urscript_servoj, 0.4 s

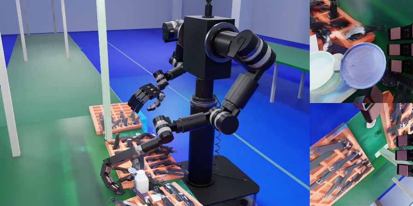R joints 84 -61 -114 -99 -28 -22 20, 325 -243 163, 14 75 -64, 99 -8 12, 80, tips -30 89 162, -5 172 196, -9 197 172, -7 217 144. L joints 54 89 96 46 149 17 66, 635 402 50, 7 -42 -91, -84 -51 17, 60, tips -24 -98 157, -18 -157 169, -27 -182 148, -27 -199 119. Camera 940 1680 945, -32 -88 -34, -94 34 0
servoj([1.4672, -1.0563, -1.9834, -1.7281, -0.4853, -0.3809, 0.3563]) # right
rq_move(80) # right
set_thumb([-0.030, 0.089, 0.162]) # right
set_index([-0.005, 0.172, 0.196]) # right
set_middle([-0.009, 0.197, 0.172]) # right
set_ring([-0.007, 0.217, 0.144]) # right
servoj([0.9450, 1.5584, 1.6832, 0.8097, 2.6027, 0.2971, 1.1548]) # left
rq_move(129) # left
set_thumb([-0.024, -0.098, 0.157]) # left
set_index([-0.018, -0.157, 0.169]) # left
set_middle([-0.027, -0.182, 0.148]) # left
set_ring([-0.027, -0.199, 0.119]) # left

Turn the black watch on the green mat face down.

set_thumb([-0.030, 0.090, 0.162]) # right
set_index([-0.005, 0.172, 0.195]) # right
set_middle([-0.010, 0.197, 0.172]) # right
set_ring([-0.007, 0.216, 0.143]) # right
servoj([0.9326, 1.5867, 1.6115, 0.7774, 2.6158, 0.3000, 1.2290]) # left
set_middle([-0.027, -0.182, 0.147]) # left
